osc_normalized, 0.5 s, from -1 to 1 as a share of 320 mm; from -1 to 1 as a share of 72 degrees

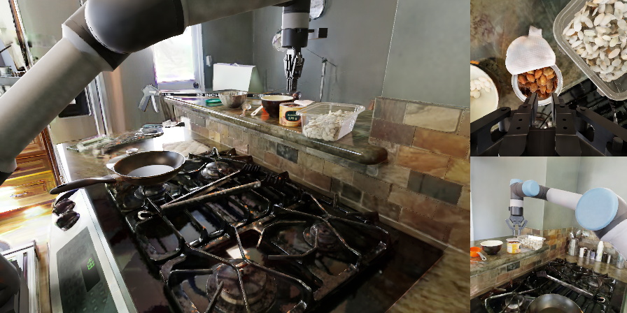R 810 75 295, -1 0 -100, -50 -87 1, 19. Camera 172 -536 392, 53 77 -35, 82 -57 -1

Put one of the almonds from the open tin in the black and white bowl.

[0.036, -0.004, -0.093, 0.000, -0.003, 0.048, 0.56]
